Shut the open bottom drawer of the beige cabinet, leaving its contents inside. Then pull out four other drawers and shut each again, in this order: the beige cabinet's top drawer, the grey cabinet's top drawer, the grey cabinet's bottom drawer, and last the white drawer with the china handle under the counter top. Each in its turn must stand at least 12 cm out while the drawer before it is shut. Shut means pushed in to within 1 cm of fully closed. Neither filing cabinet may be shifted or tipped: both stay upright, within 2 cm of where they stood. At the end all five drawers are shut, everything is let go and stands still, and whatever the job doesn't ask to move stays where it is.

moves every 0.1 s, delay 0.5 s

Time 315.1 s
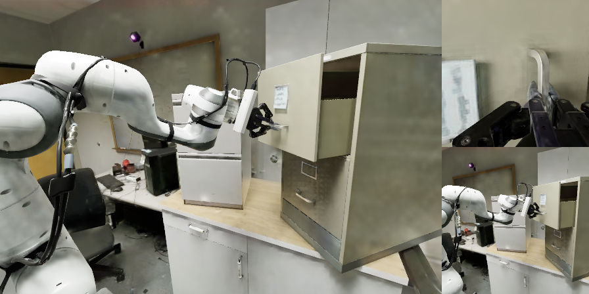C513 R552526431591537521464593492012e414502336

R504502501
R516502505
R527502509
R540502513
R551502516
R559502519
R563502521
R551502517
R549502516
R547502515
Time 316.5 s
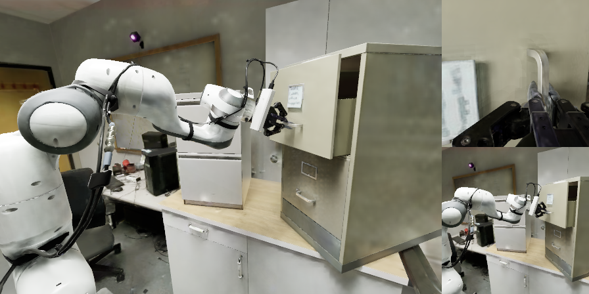C513 R569526437591537520464593492012e426505347

R527502509
R525502509
R521502507
R520502507
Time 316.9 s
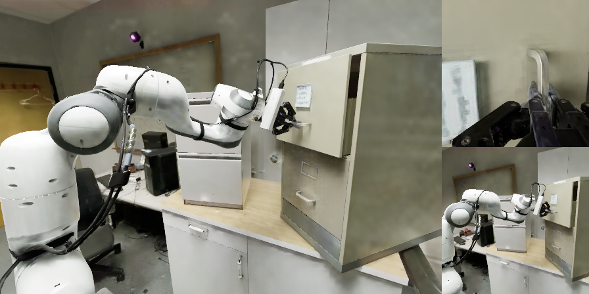C513 R577526439591537520464593492012e431507352

R520502507
R517502506
R517502506
R518502506
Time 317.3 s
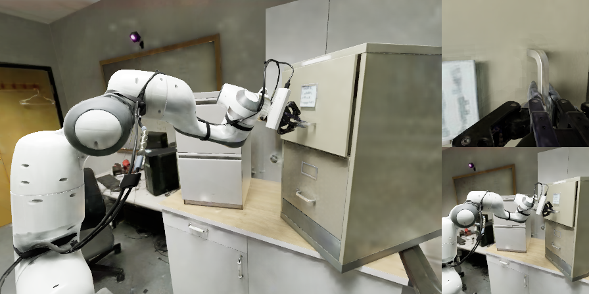C513 R582526441591537520464593492012e435509355

R518502507
R518502507
R516502506
R513502505
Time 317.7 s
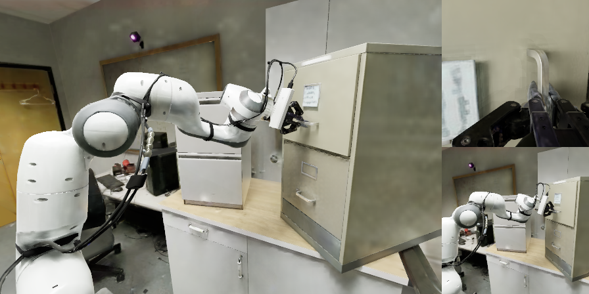C513 R584526441591537519464593492012e437511357

R513502505
R513502505
R513502505
R513502505
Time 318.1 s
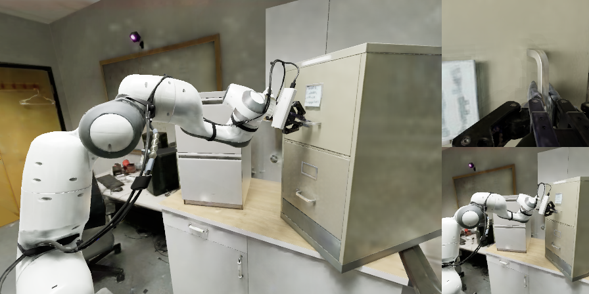C513 R586526442591537519464593492012e438511358

R513502505
R513502505
R508502503500500499530
R503502502500500499530
R496501499500500499534
R488498497501500499524
R478491497501500498518
R469485497501500498508
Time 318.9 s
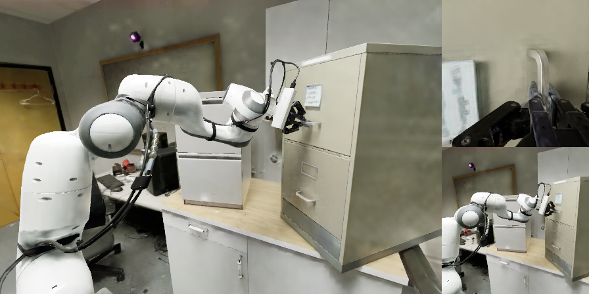C513 R586526442591537519464593492013e438511358

R456486499501499499517
R447489500501498500515
R444493500500498501511
R442496501500497501517
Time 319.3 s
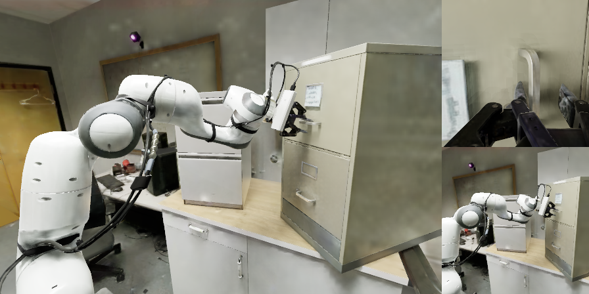C513 R585528442591538520463593491048e437511358

R441497503500497501515
R443498503500497501514
R444499505500496501513
R444499506500496501507
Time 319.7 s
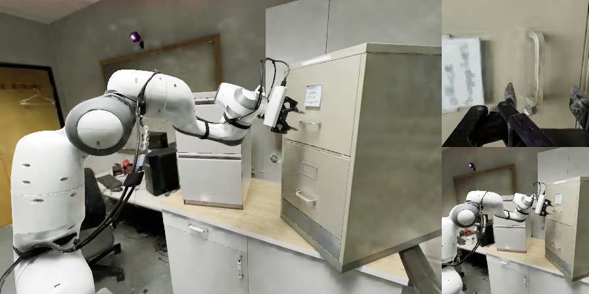C513 R575523446590535524466594491066e432508354

R447500506499496501507
R447500507499496500500
R447499509499495500500
R449499509500495500500
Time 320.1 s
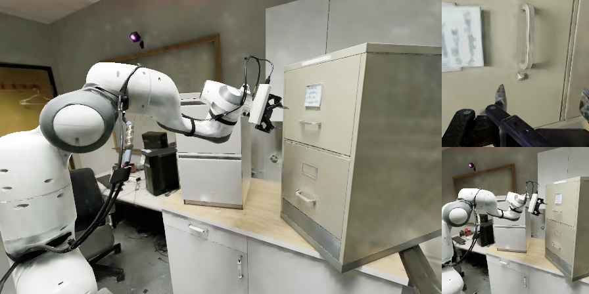C513 R561521450589536529466593489081e425505349

R449499509500495500500
R450499509500495499500
R451500509500495499500
R451500510500495499500
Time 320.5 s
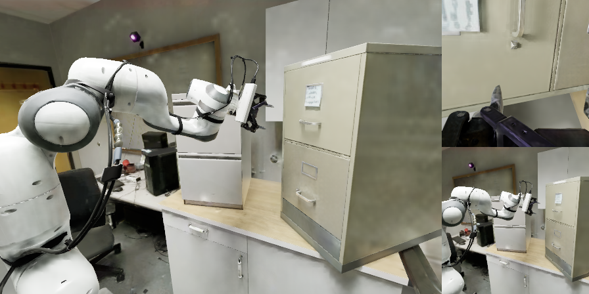C513 R548520456586536535466593487088e420503345

R450499511500494499500
R452499511500494499500
R452498511501494499500
R452499512501494499500
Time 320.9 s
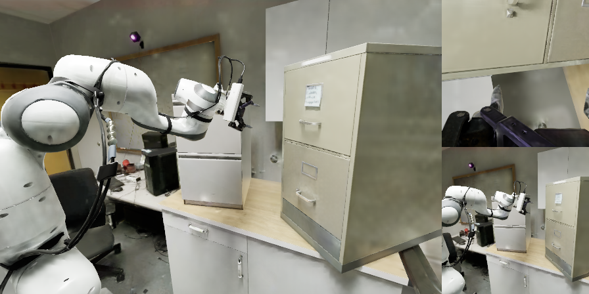C513 R535519463583536542468593484088e416503342

R453499512501494499500
R453499513501493499500
R452498513501492499500
R454498513501492499500
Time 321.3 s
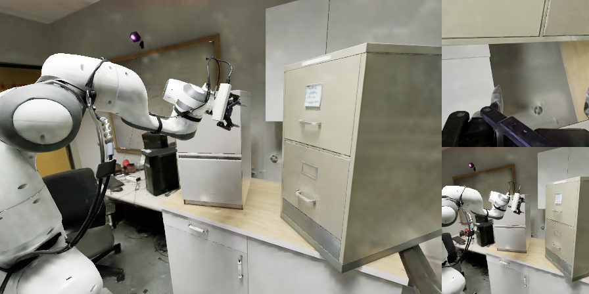C513 R522518470580536549469593482088e413502340

R453498513501492499500
R453499514501492498500
R454499514501492499500
R454499515501491499500
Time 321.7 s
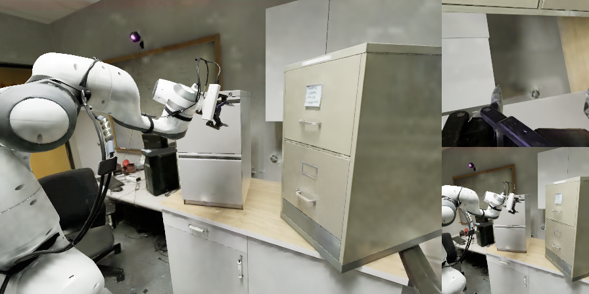C513 R509517476576535555471594480088e411502338

R453498515502491499500
R455499514502491499500
R455499515501491498500
R454499516501492498500
